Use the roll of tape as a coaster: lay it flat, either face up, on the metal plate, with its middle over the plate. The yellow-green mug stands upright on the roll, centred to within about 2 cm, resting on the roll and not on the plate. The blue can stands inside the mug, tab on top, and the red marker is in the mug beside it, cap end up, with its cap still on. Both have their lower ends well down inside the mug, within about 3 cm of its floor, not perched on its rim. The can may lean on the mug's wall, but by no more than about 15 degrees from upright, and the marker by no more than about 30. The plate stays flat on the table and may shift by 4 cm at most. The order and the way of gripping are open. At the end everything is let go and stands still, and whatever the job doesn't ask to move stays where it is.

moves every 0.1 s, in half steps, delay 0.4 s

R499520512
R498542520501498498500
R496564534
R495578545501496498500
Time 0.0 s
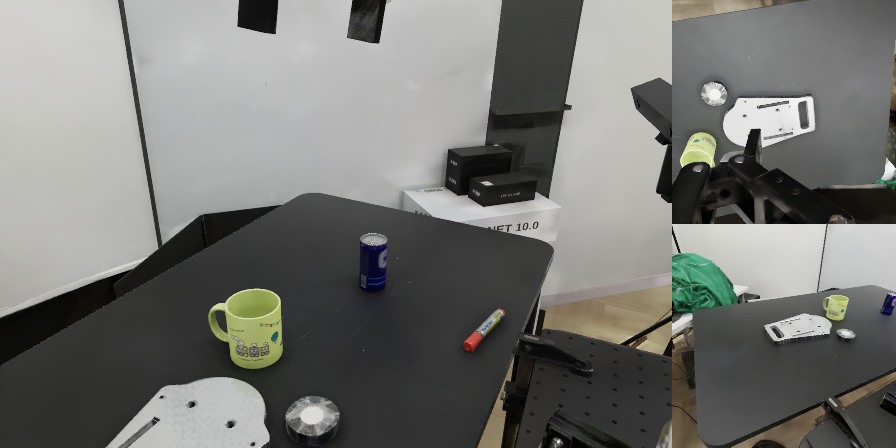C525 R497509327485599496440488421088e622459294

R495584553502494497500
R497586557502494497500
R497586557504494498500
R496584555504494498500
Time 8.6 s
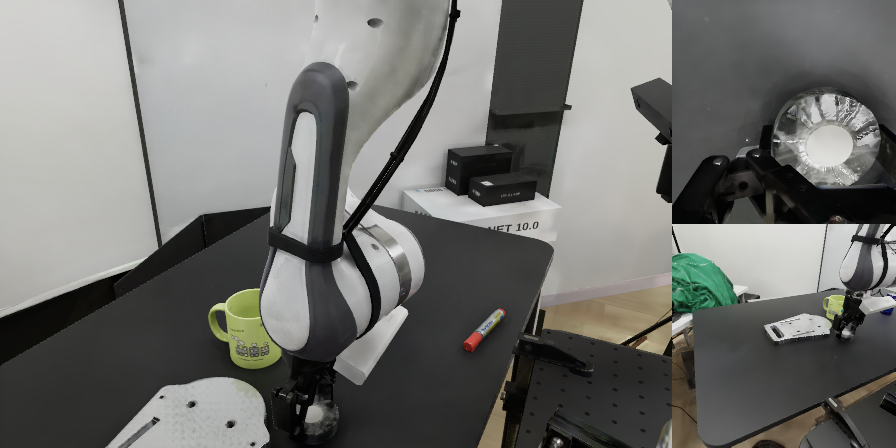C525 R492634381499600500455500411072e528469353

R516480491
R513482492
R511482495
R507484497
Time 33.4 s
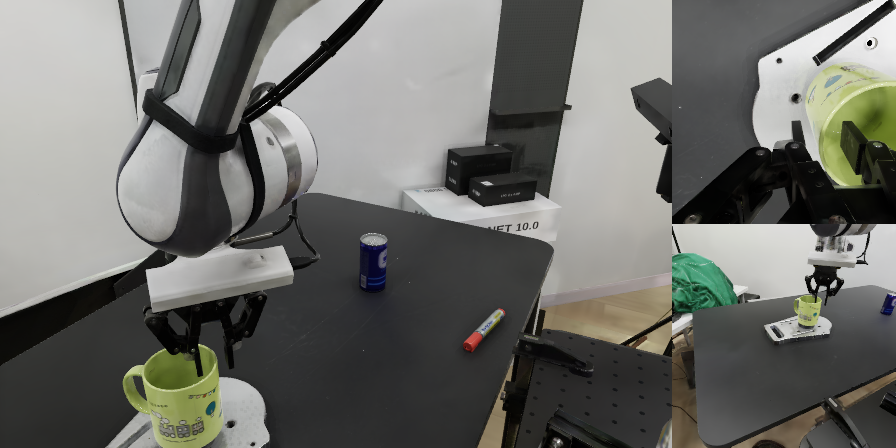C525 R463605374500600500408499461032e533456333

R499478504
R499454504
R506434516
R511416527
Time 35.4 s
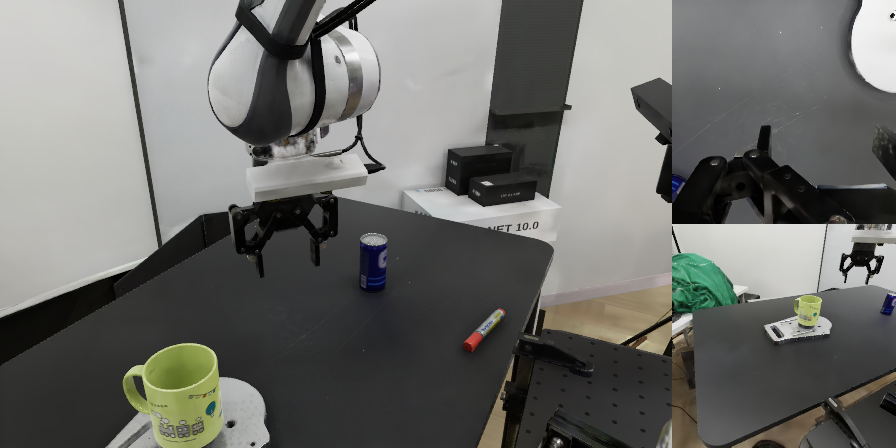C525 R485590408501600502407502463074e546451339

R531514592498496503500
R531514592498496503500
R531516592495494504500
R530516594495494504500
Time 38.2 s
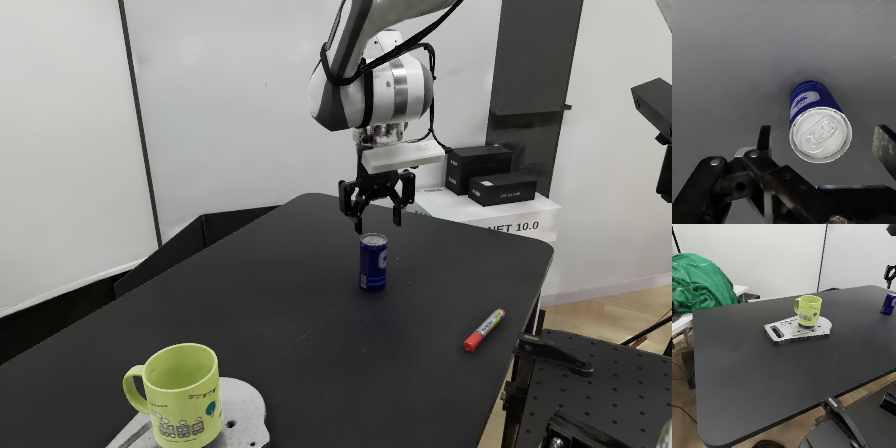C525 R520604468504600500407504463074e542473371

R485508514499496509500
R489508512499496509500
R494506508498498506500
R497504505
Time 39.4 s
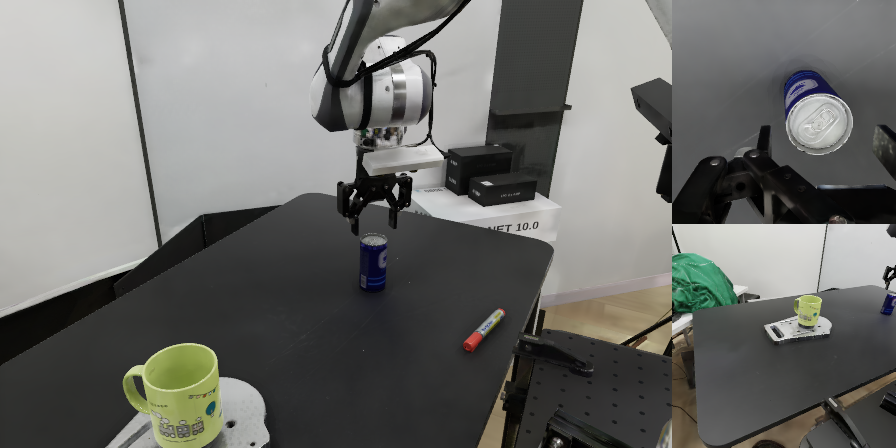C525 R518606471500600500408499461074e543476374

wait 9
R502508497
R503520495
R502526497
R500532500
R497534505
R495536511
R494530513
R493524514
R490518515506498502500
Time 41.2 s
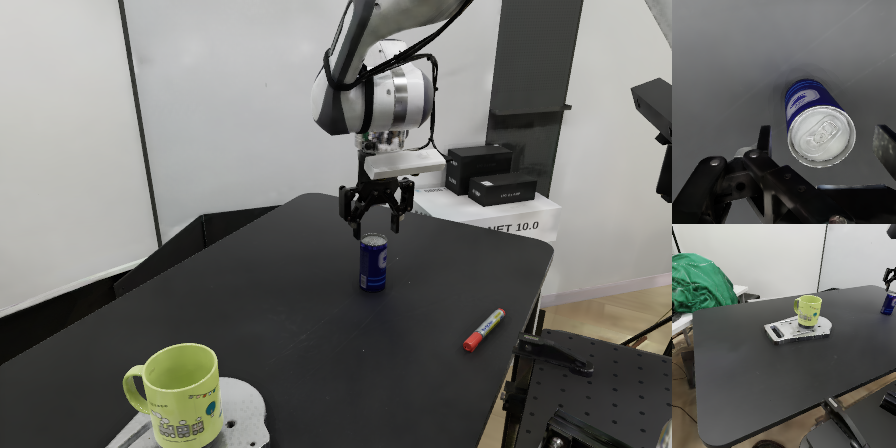C525 R519608469500600498408499462074e543476375

R489514516506498502500
R489512516506498502460
R490512515504498501460
R492512512504498501460
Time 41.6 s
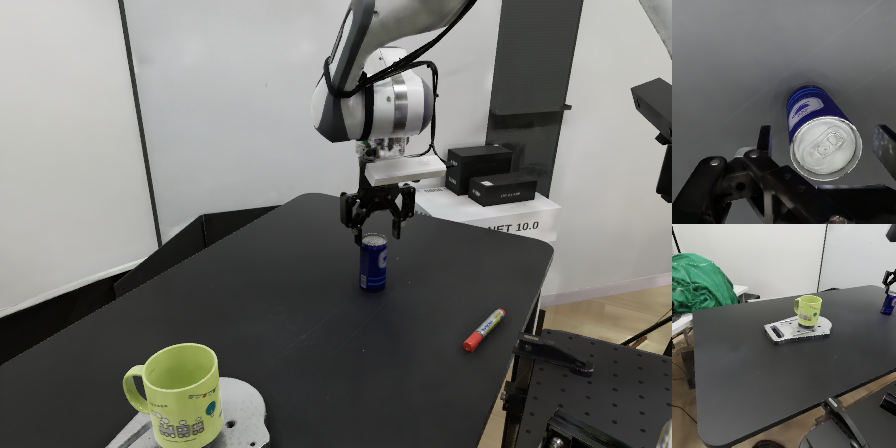C525 R520611469501600497407500462074e542477375

R493510510502498501460
R496506509502498501460
R497506508500500500460
R498506506500500500460
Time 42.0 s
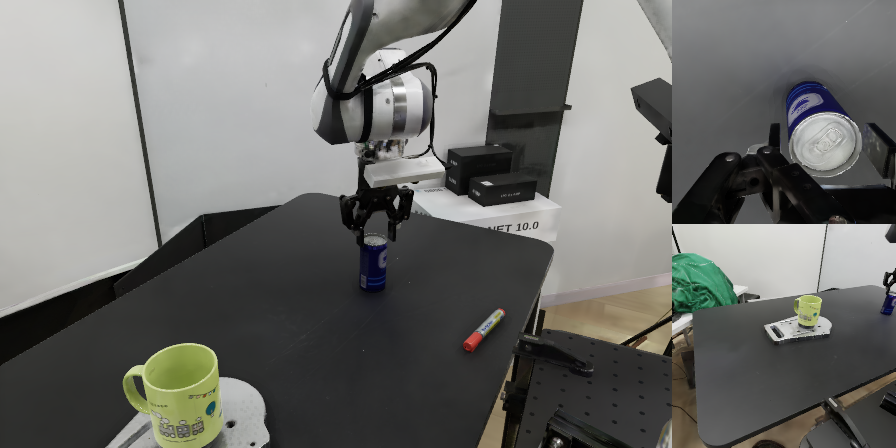C525 R519611470500600499408500462057e542478375

R498506506
R499506504
R501506503
R502506501
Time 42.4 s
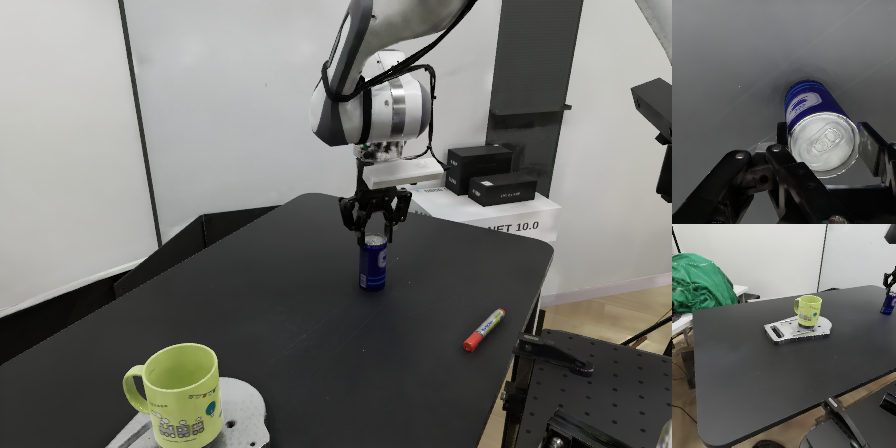C525 R519611470500600500408500461052e542478376

R503496499
R503488499
R503474499
R501460498
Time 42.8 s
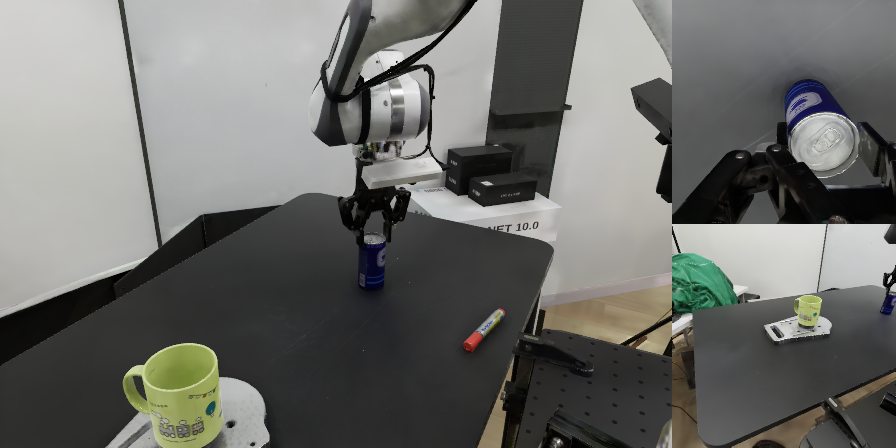C525 R518611471500600500408500461052e542479376

R501460498
R502462497
R505464493
R507466490
R508470491
R508476491
R508486491
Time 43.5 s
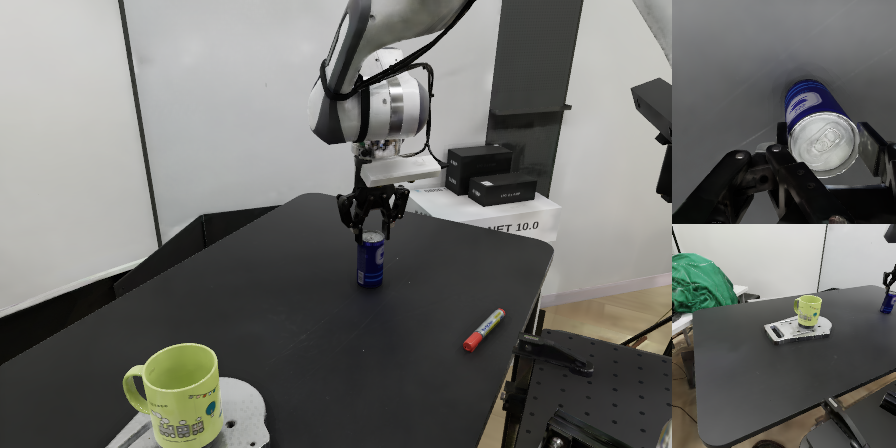C525 R517611472500600501408500461052e542478376

R508498491
R506506492
R505508493
R501504498
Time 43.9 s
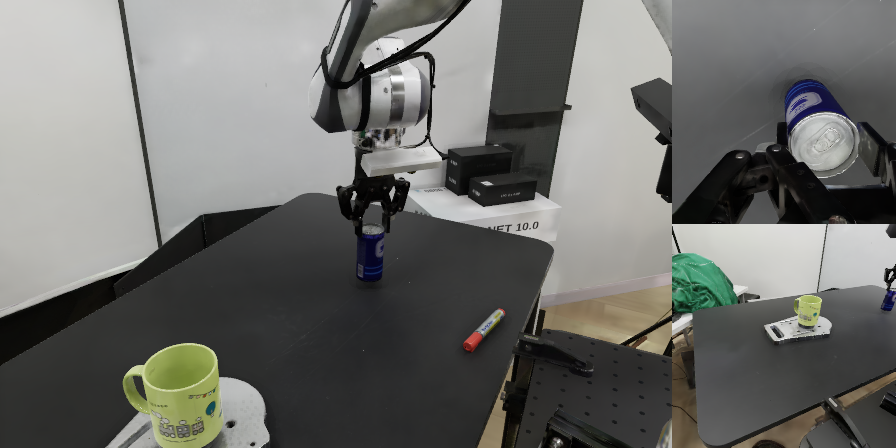C525 R518606472499600500408499461052e542477375

hold
R497500505
R497500505
R497500505
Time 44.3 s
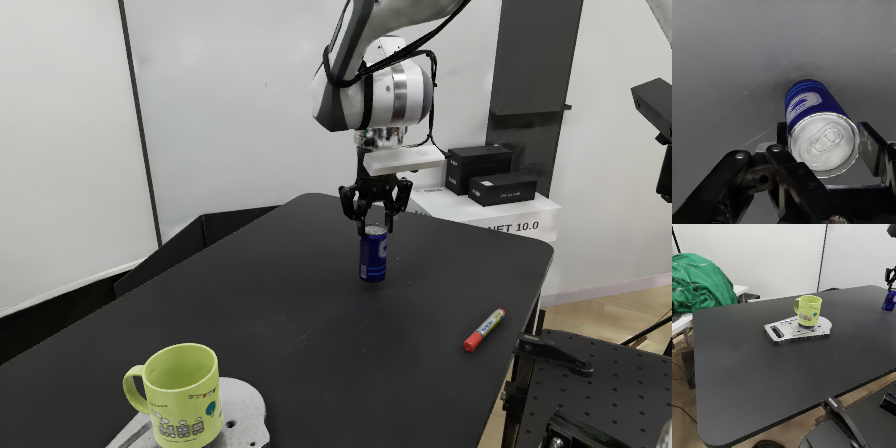C525 R519606470500600499408500461052e543476374

R498500506
R499500504
hold
hold
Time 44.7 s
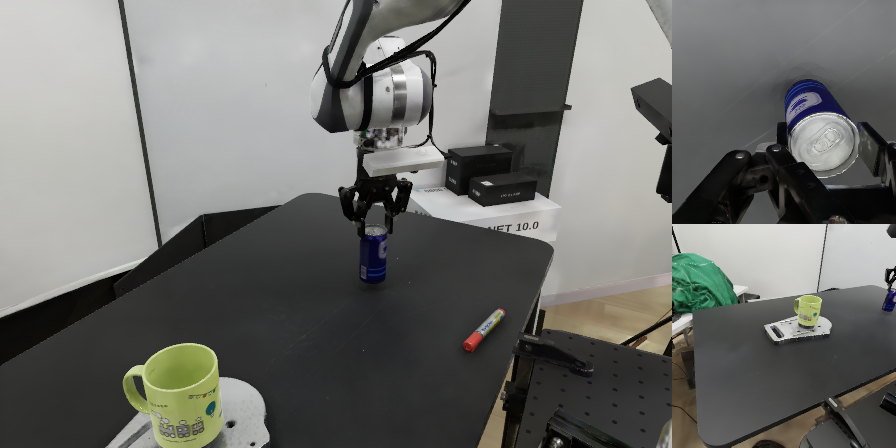C525 R519607470500600499408500461052e543476374

hold
hold
R488490482
R476480464
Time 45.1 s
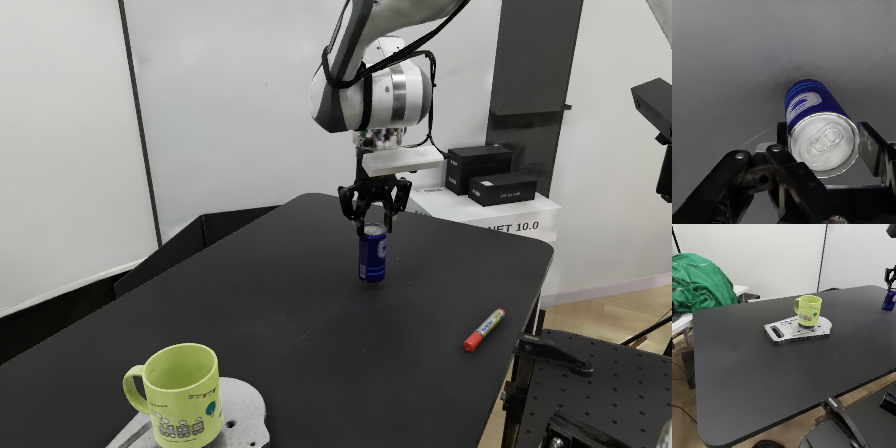C525 R518606471500600500408500461052e542475374

R464470443
R458460427
R456454419
R460452417
R463452416
R465452417
R465454417
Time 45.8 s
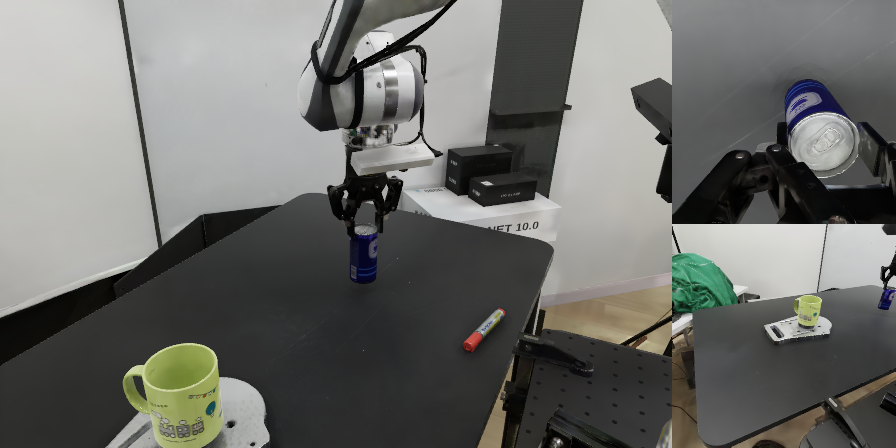C525 R513603465501600500408500461052e541472370

R464454419
R464456419
R462456421
R462456421
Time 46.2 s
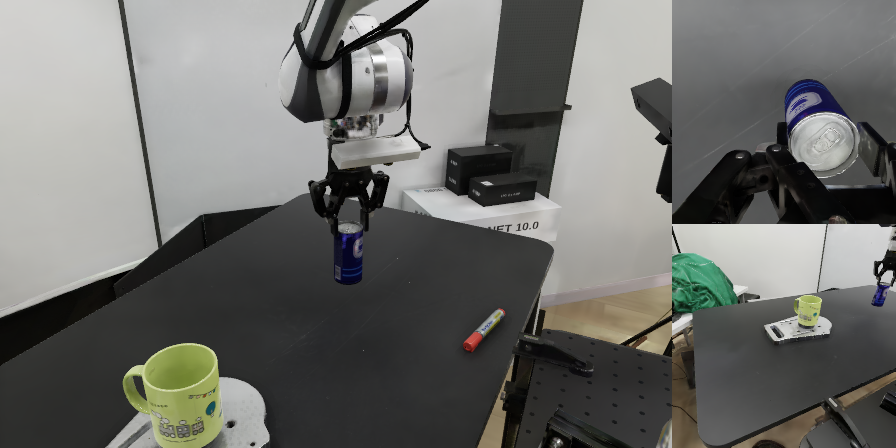C525 R506598455501600500408500461052e541466363

R462456421
R464456422
R463456423
R463456423
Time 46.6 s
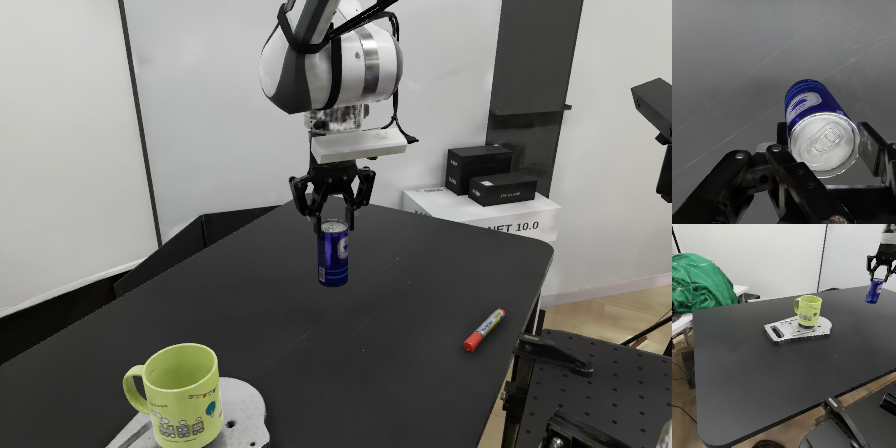C525 R499592443501600500408500461052e542460355

R461456422
R462456421
R461456420
R462458418
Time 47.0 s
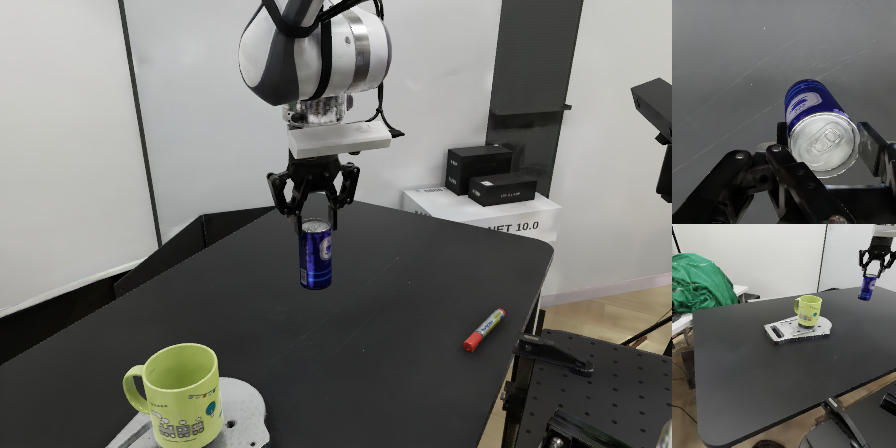C525 R492586431500600500408501461052e545455348

R460458417
R460458417
R460458417
R459460418
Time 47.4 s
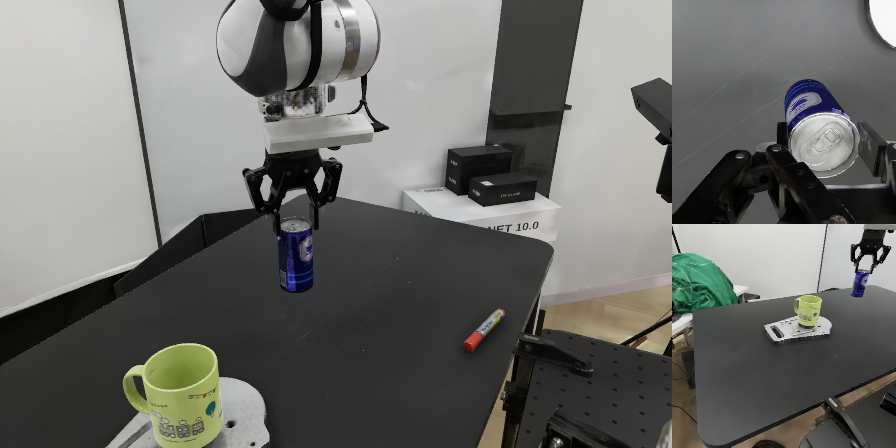C525 R485581421500600501408500461052e547451342

R459460418
R459462418
R459464418
R459466418
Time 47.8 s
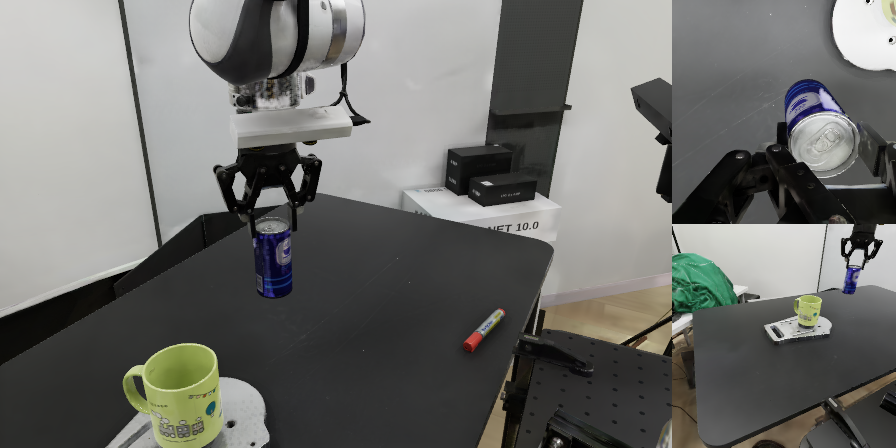C525 R478576409500600501408500461052e550448337

R459468418
R456470419
R456474419
R456480419
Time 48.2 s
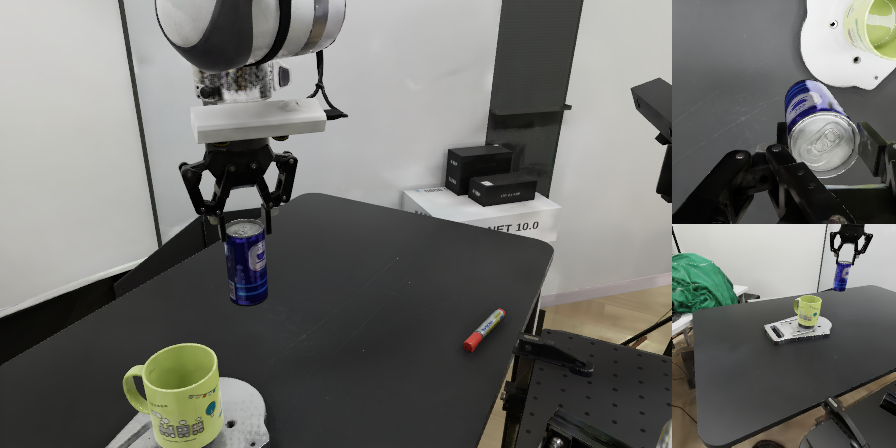C525 R470572397499600501408500461052e552447333

R457484422
R471488444
R474496453
R477504462
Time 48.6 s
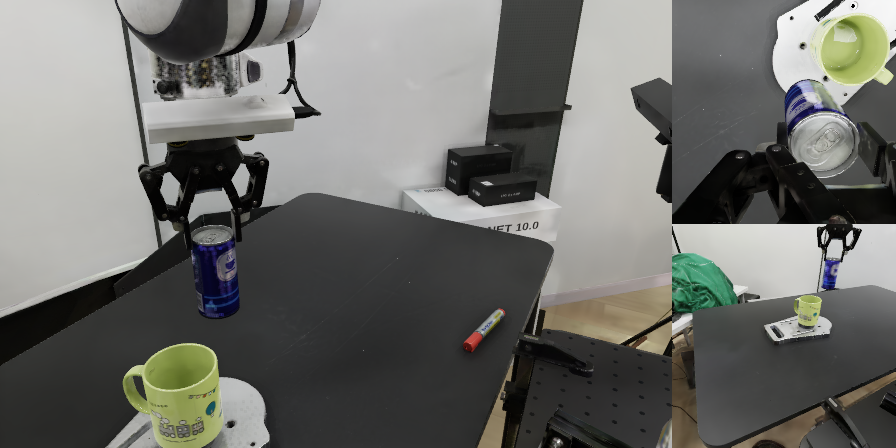C525 R463569385499600501408499461052e553446330

R478508465
R480510469
R481518478
R486522485
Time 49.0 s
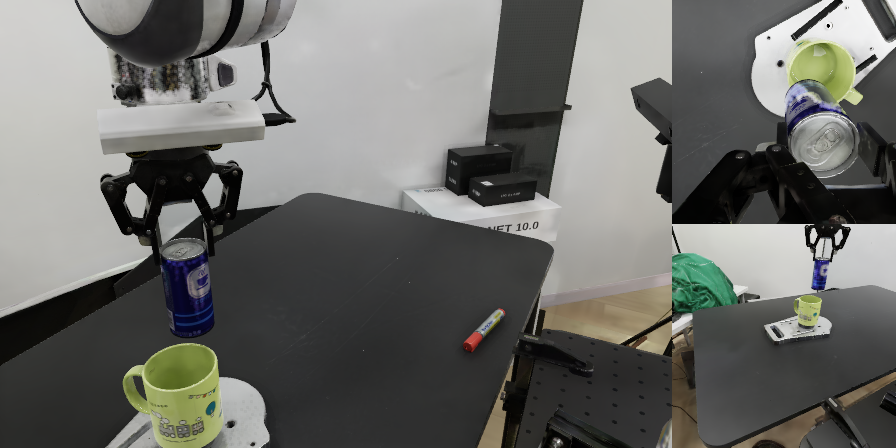C525 R458568376499600501408499461052e553446328

R487524491
R486524495
R483524496
R483524496
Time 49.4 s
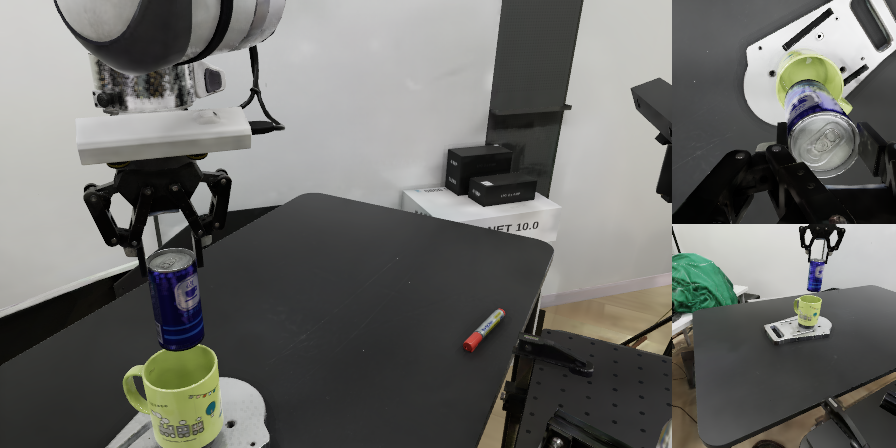C525 R456569371499600500408499462052e552446327

R485522494
R485516494
R486510495
R487506498
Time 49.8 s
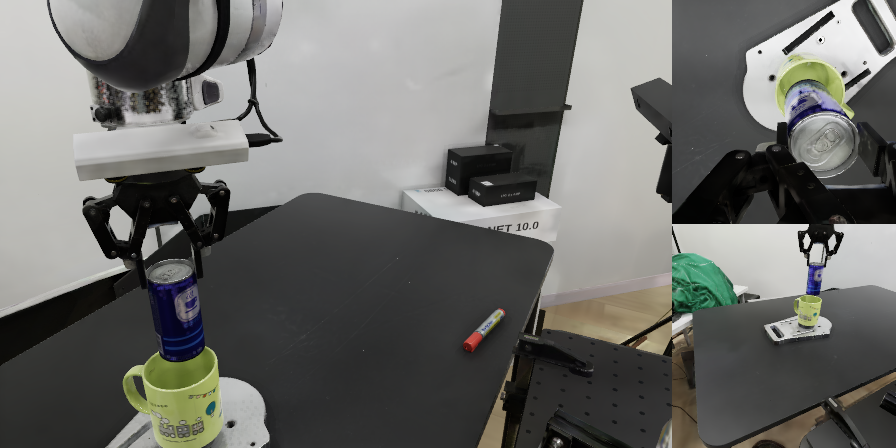C525 R456572371500600500408500462052e550447327

R487504498
R488504499
R488504499
R490504500
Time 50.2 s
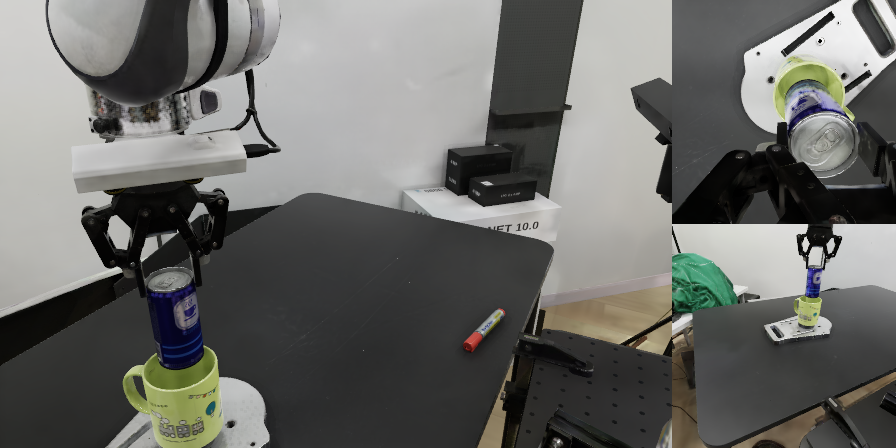C525 R456574370500600500408500462052e549447328

R492502504
R494500505
R495498507
R497498505
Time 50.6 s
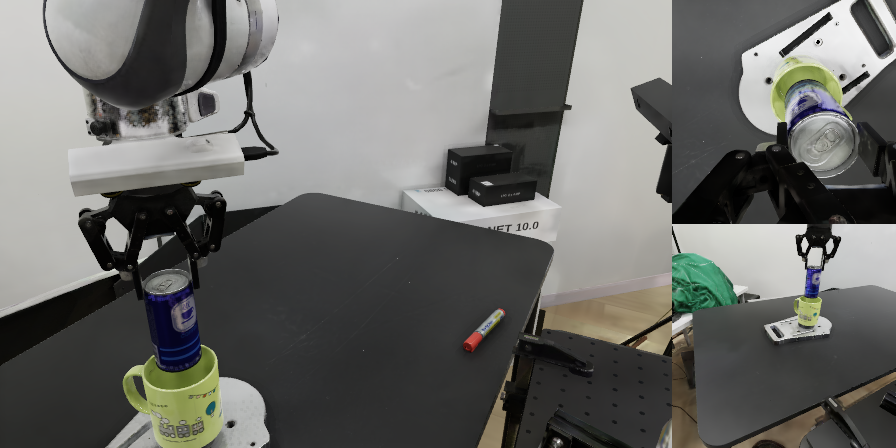C525 R455575369500600500408500461052e548447328

hold
hold
R502498497
R502498497
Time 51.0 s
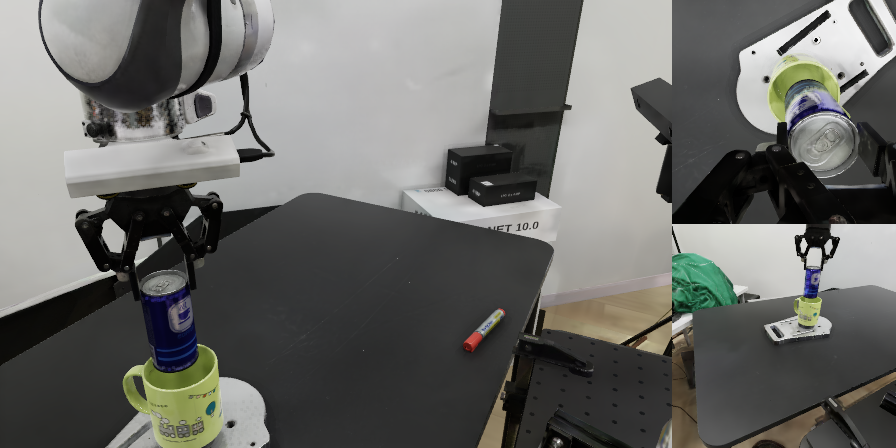C525 R454575370500600500408500461052e547448328

R504498498
R504498498
R504498498
R504498498
R504498498
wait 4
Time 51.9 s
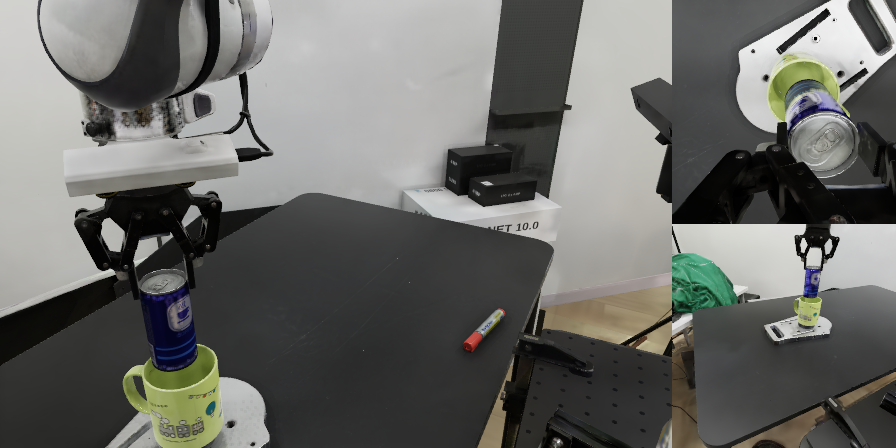C525 R454575370500600500408500462052e547448328

R506516499
R510532500
R510552500
R507568500
R502578501
R499580502
R497580501
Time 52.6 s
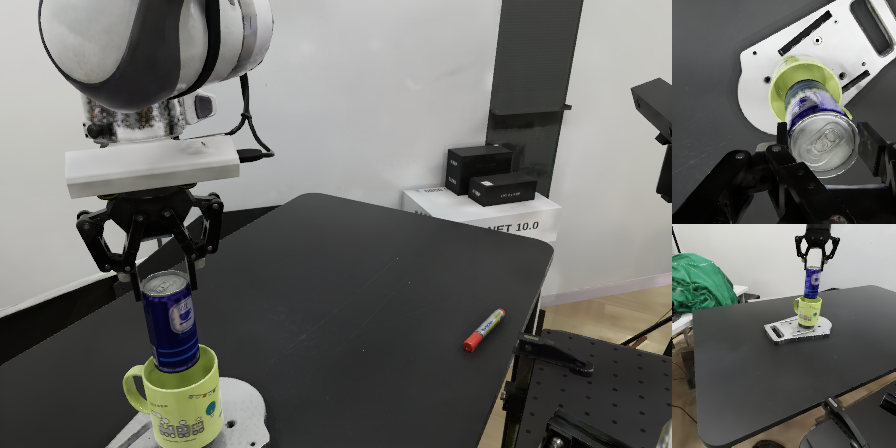C525 R455576370501600500408501462052e547448328

R497578501
R497558501
R497552501
R497546501
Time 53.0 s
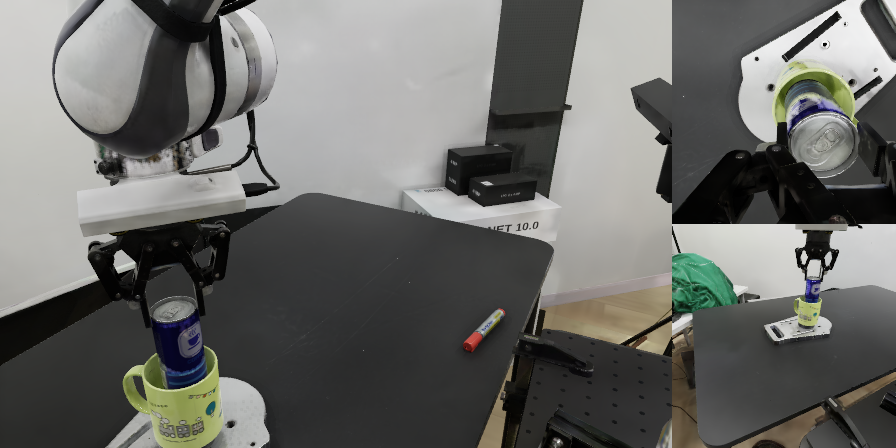C525 R456584370502600499407502463052e543450330

R497538501501496506490
R496534499
R494528498
R489522495
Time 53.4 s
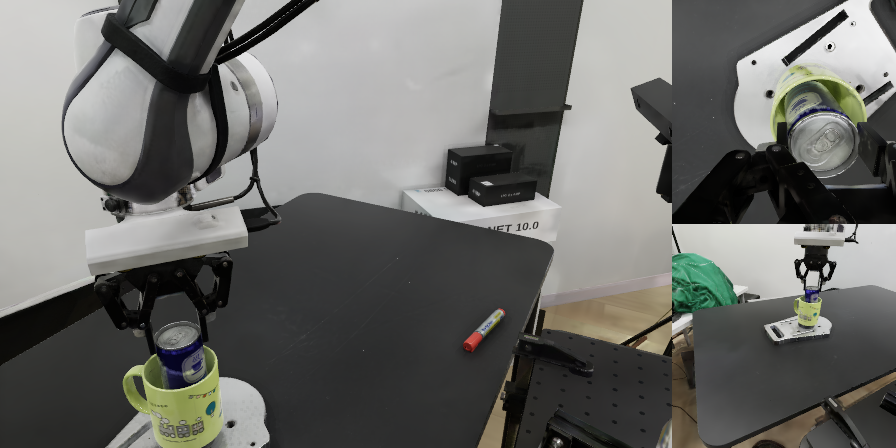C525 R456593370502600499407502463052e537453331

R485518490
R486514493
R485512494
R483510496
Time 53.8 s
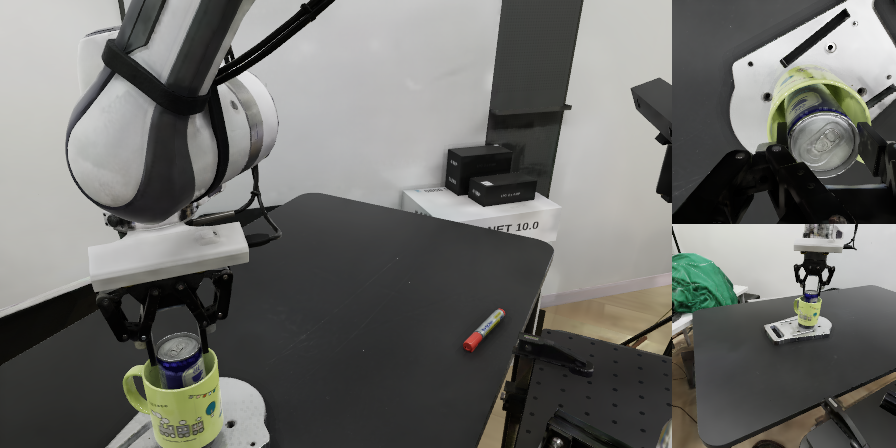C525 R455597369502600499407501462052e535454332

R484512499
R487514498
R488516499
R490518500
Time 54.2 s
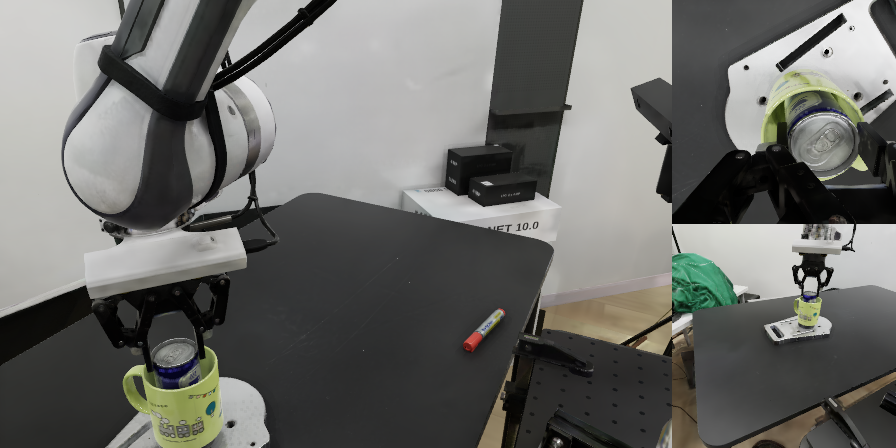C525 R455597368502600499408501461052e535455332

R490520500
R490520500
R490518500
R490516500
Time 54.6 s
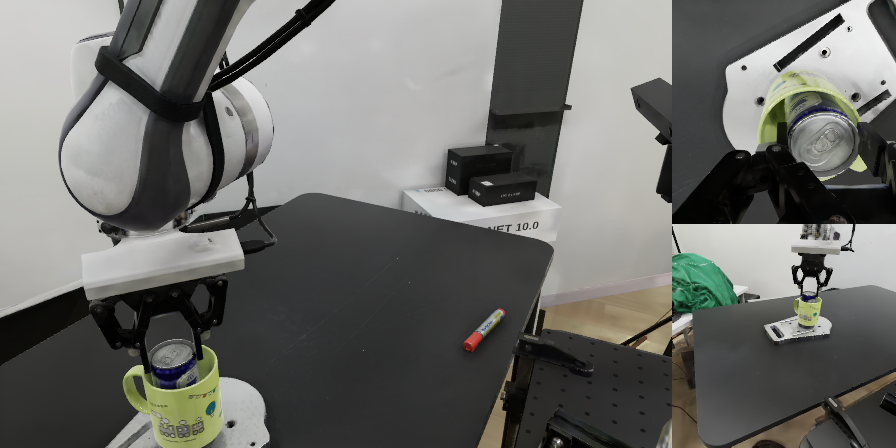C525 R454597368501600499408501461052e534455332

R489514502
R487512501
R490510500
R494508498
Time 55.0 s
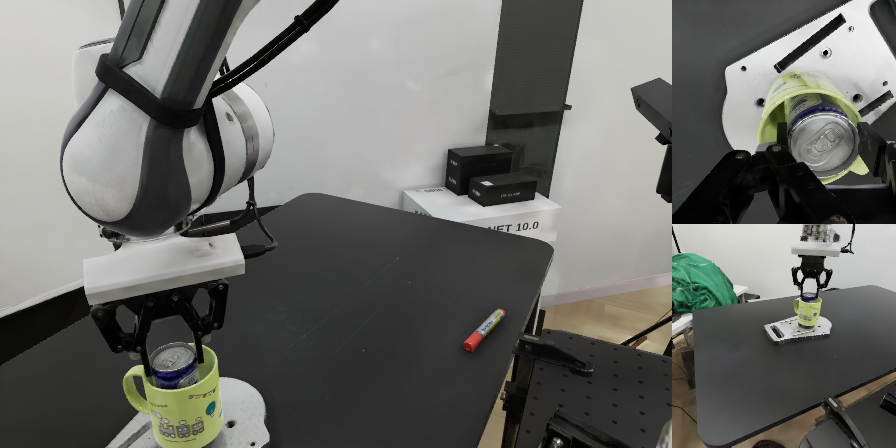C525 R454599368502600499408501461052e534455332

R497506498
R499506497
R501506498
R501506498
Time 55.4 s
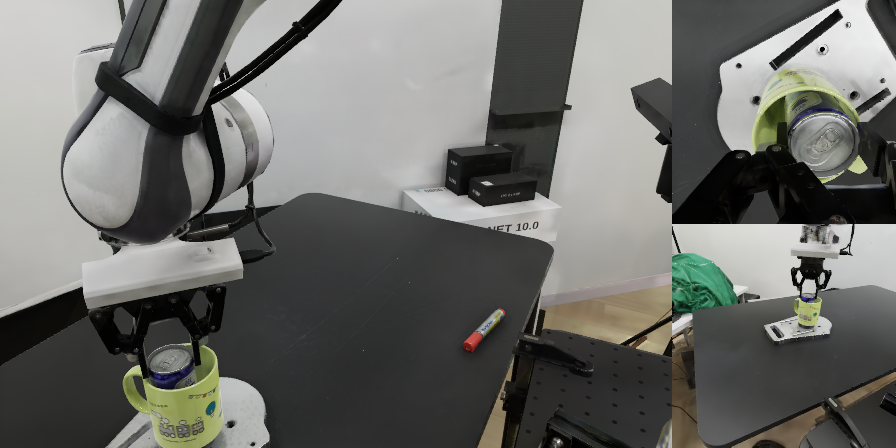C525 R453599368500600500408500461052e533456333

R501506498501500498520
R501506498501500498520
R501506498501500498520
R502504501501502498513
R504498505
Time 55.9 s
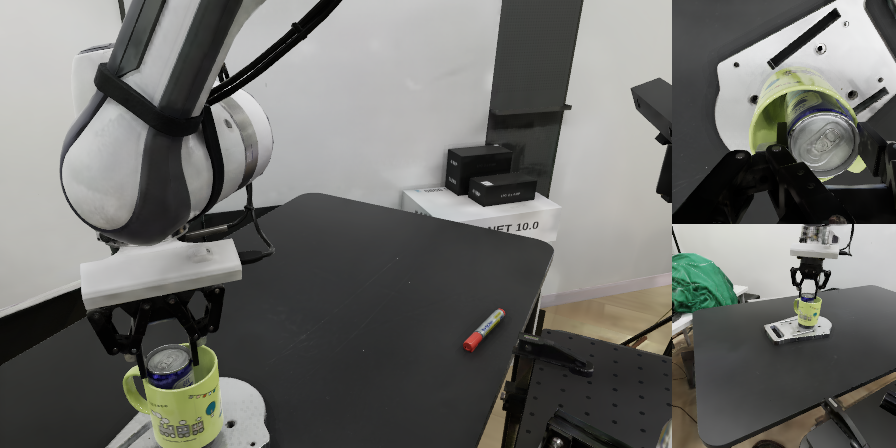C525 R452599368500600500408499461052e533456333

R503494507
R503492507
R503494502
R503494499
